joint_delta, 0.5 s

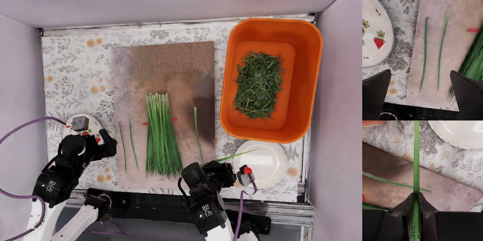R joints 38 90 73 -68 26 104, 266 -154 129, 34 -30 -89, -88 -42 -19, 7. L joints -12 82 73 -58 -11 -25, 295 264 157, 40 11 -91, 28 -96 0, 87. Camera 477 -119 872, -10 14 -99, 9 -98 -15

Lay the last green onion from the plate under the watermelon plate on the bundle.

R665689745483477298499 L823414438578631791501
